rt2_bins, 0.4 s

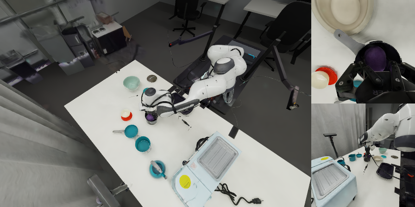R 663 -176 59, 1 -1 -100, -12 99 -1, 57. Camera 970 154 990, -39 -36 -85, -67 74 -1

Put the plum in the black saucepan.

0 128 128 128 128 128 128 188
